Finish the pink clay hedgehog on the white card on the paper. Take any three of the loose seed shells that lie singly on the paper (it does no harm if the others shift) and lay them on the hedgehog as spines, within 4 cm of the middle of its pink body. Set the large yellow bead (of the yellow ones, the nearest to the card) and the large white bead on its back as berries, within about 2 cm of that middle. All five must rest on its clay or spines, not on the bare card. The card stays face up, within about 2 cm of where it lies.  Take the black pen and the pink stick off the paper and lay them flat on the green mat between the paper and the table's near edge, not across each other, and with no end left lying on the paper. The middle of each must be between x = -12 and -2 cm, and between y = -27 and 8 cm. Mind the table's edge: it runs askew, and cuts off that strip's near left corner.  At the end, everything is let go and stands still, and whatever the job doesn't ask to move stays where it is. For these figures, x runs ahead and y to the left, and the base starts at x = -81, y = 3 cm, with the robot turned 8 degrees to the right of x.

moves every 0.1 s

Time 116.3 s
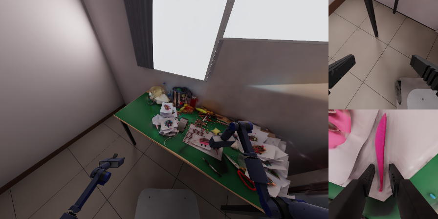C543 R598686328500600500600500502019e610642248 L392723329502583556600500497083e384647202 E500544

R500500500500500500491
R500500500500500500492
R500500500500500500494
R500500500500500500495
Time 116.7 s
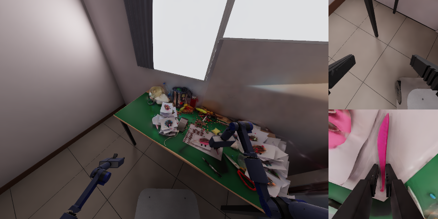C543 R598686328500600500600500502009e610642248 L392723329502583556600500497083e384647202 E500544

R500500500500500500495
R500500500500500500495
R500500500500500500495
R500491500500500500506
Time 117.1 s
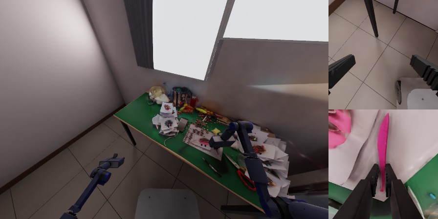C543 R598685328500600499600500502009e610642248 L392723329502583556600500497083e384647202 E500544

R500482500
R492477498500496500500
R484476495500492500500
R481475494500491500500
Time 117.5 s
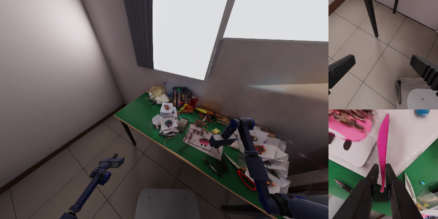C543 R594676327501600499600499509009e610641250 L392723329502583556600500497083e384647202 E500544

R481475494500491500500
R489486497500494500500
R497496500
hold
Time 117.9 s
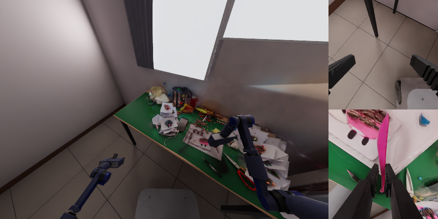C543 R590671326501600499599499516009e607640252 L392723329502583556600500497083e384647202 E500544

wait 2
R476512492499494500500e483506492
R422533473499481500500e447514475
R379538457500471501500e421514461
R396522463500475502500e434507467
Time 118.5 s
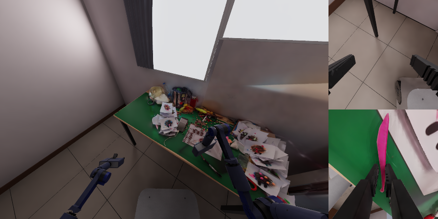C543 R556682316501600499590500544009e590644244 L392723329502583556600500497083e384647201 E500544

R452506483500489502500e469501486
R492500498
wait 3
R500501500
R500502500
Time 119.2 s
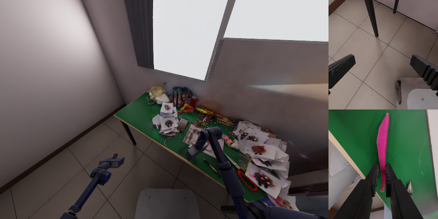C543 R549683313500600499587501549009e583644241 L392723329502583556600500497083e384647202 E500544

R500503500
R500503500
R500503500500500499500
R500503500
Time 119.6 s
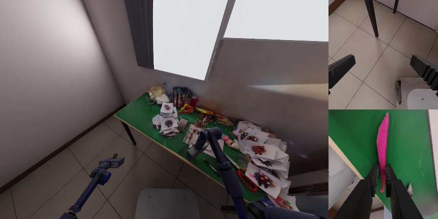C543 R549684314500600499587500549009e583644241 L392723329502583556600500497083e384647202 E500544

R500503500
R500503500
R500503500
R500503500
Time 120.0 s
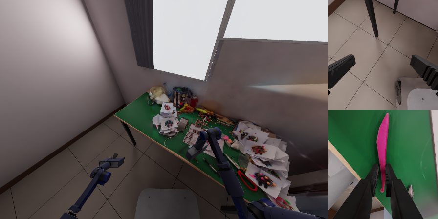C543 R549685314500600500587500549009e583644241 L392723329502583556600500497083e384647202 E500544

R500503500
hold
hold
hold
hold
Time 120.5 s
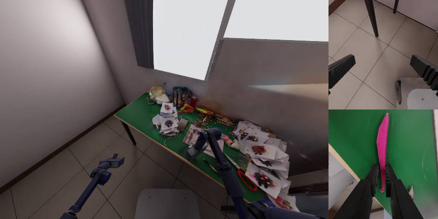C543 R549686314500600500587500549009e583644240 L392723329502583556600500497083e384647202 E500544

R500500500500500500519
R500500500501500500519
R500500500500500500510
hold
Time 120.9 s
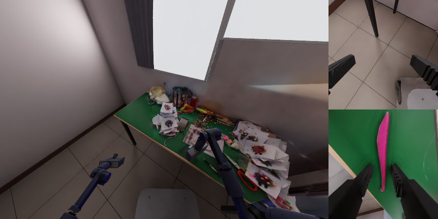C543 R549686314500600500587500549027e583644240 L392723329502583556600500497083e384647202 E500544

hold
hold
R500491500
R500482500
R500472512501508500500
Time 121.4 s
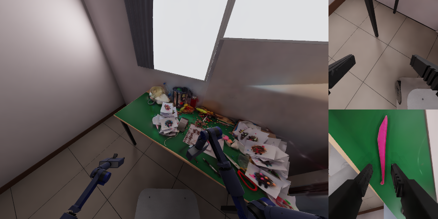C543 R550681314501600499588500547027e582643242 L392723329502583556600500497083e384647202 E500544

R500466524501516500500
R499479518500510500500
R499494505
hold
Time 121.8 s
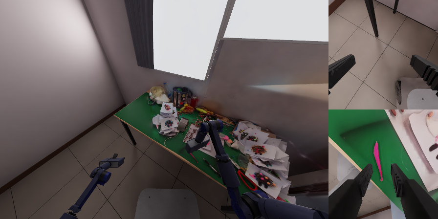C543 R550674320501600500593499536027e578640248 L392723329502583556600500497083e384647202 E500544

hold
hold
R500500510501507501500e494498502
R503503532502522501500e478491510
R505507552503537501500e461481518
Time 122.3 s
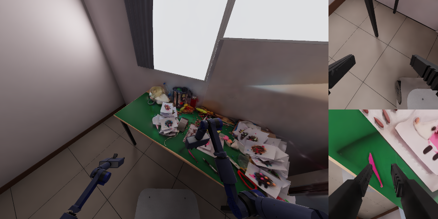C543 R551676328501600501599499514027e572637251 L392723329502583556600500497083e384647202 E500544

R503511556501544501500e450472522
R497516544499542501500e450468522
R491516528498534501500e458470516
R490511514498520501500e473479510
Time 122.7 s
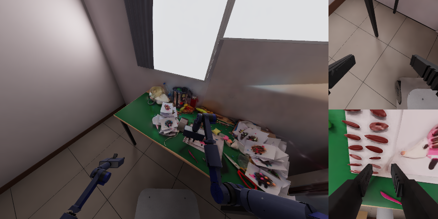C543 R551682345501600500592499460027e555627259 L392723329502583556600500497083e384647202 E500544

R494504505499507501500e489491504
hold
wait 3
R500501500
R500502502
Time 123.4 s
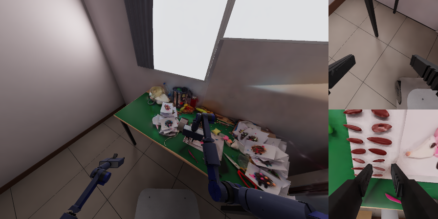C543 R550683346500600500590500457027e553625260 L392723329502583556600500497083e384647202 E500544

R499502502
R499502502
R500502502
R500502503e507502504
